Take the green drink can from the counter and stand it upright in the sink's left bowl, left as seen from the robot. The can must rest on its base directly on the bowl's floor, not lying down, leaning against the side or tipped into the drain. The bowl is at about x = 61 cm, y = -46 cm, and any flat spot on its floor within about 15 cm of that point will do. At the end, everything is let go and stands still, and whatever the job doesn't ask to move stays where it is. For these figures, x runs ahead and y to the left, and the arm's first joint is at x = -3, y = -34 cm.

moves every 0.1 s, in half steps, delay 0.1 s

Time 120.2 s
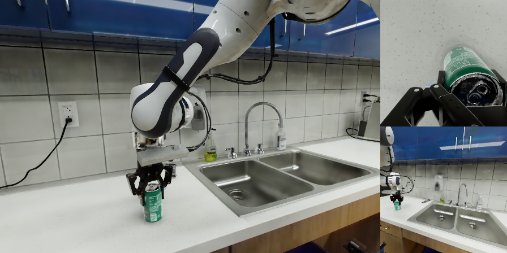C508 R469577387500600501418500443058e557447340

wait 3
R500484500
R500466500
R511436506
R517408514
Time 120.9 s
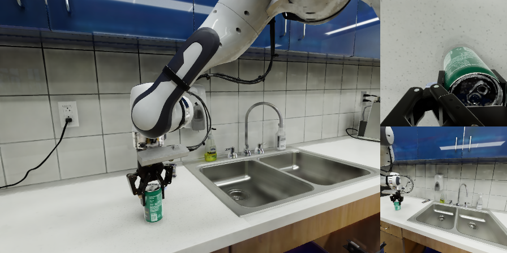C508 R469576387501600500418501443058e557447339

R550394534
R578392546
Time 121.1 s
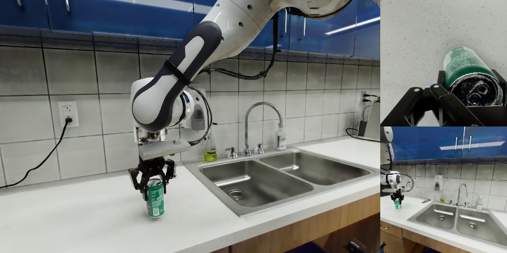C508 R471571388502600501418502443058e559445338

R613416560
R638440567496498505490
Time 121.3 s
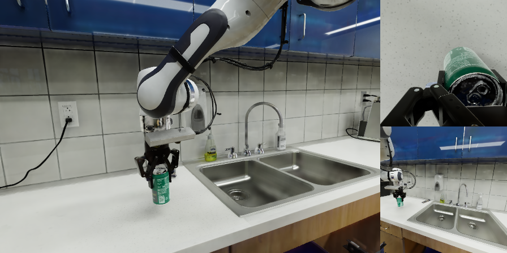C508 R476564393502600501417502444058e563442336

R651464570496496505490
R652478571
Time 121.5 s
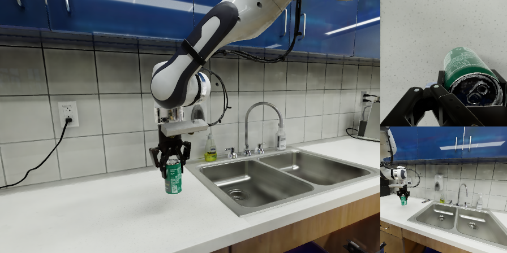C508 R487561400502600501417502444058e569439335

R650484572499496504490
R644484572501496506490
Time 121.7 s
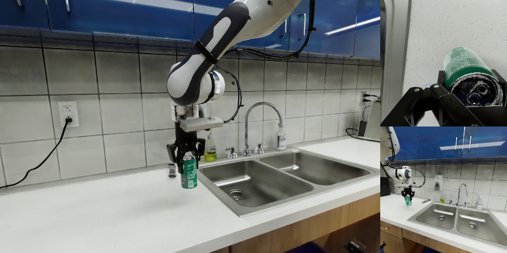C508 R500560407503600500417502444058e573437334

R638484573502496507490
R635484578504496508490
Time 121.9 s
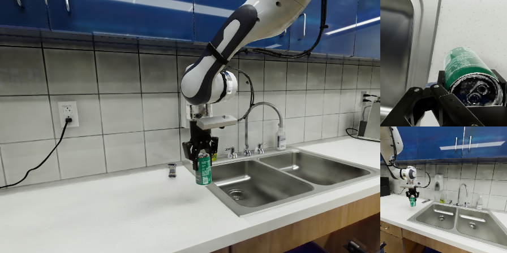C508 R512560413504600499417502444058e576436334

R635484581504496508490
R634484582503496510490
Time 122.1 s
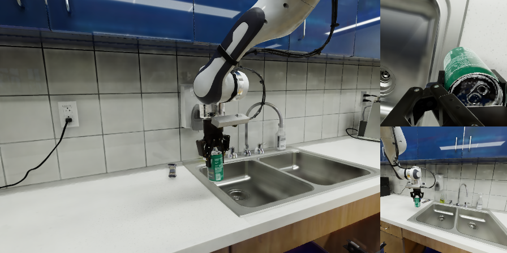C508 R524560419504600499417503444058e579435335

R631486585503496510490
R630488587504496508490
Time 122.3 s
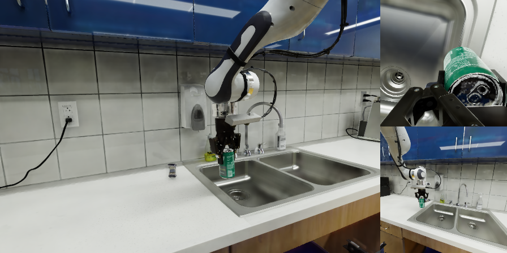C508 R536560425504600498417502444058e582435336

R625510588504496508490
R618530593505496509490
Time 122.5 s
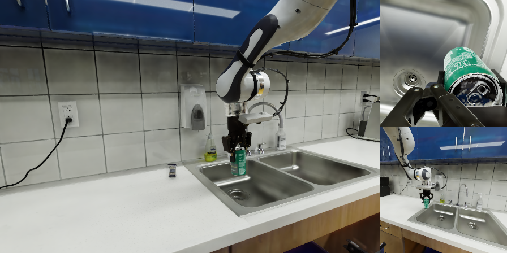C508 R548560431504600498417502444058e585435337

R596572588505496509490
R580608586504496508490
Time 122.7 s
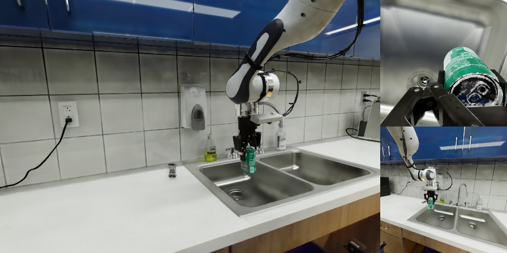C508 R559562436503600498417502444058e587436339

R551642571503496505490
R530662562503496505490
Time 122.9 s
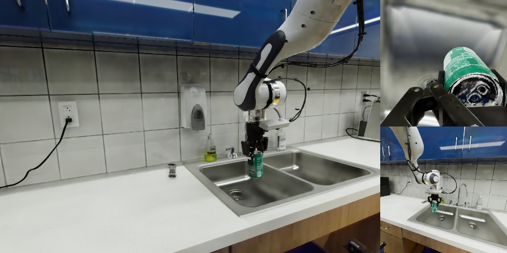C508 R567570440503600498417501444058e588439345

R510658551505496507490
R500646546505496507490
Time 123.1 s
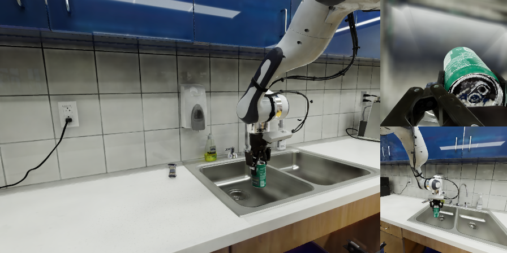C508 R570582442502600498417501444058e588444352

R494618541506496505490
R493594538506496505490
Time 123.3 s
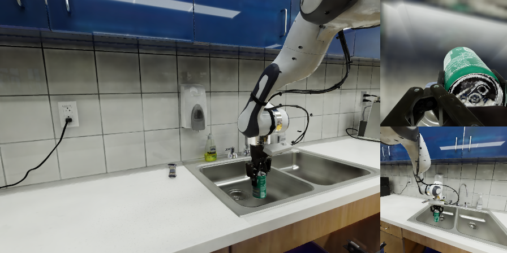C508 R571594442502600497417500444058e587450359

R492562537508496503490
R493540535508496503490
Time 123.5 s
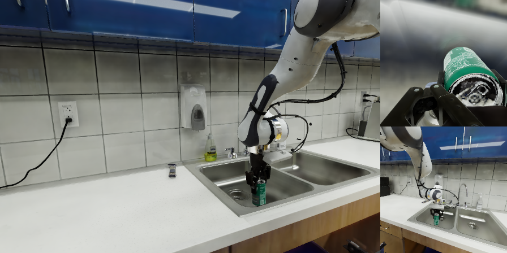C508 R570602443501600497417499444058e587455363

R494518533508496503490
R494504531508496503490
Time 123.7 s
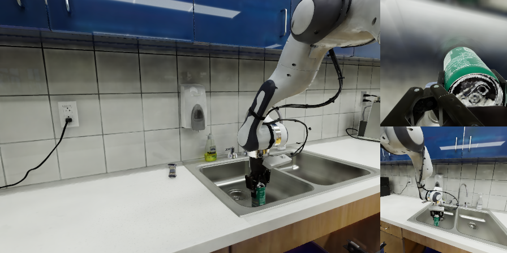C508 R570605443501600497417499444058e586457365

R495498529506496502490
R493496528506496502490
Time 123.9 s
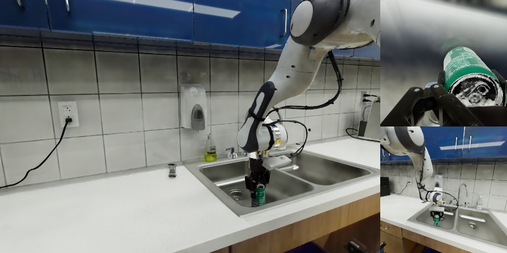C508 R570606444501600497417499444058e586458366

R495496526506496502490
R496498525506496502490
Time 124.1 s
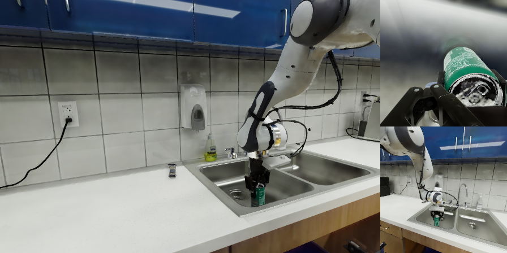C508 R570606444501600497417499444058e586458366

R497498520506498502490
R497500513
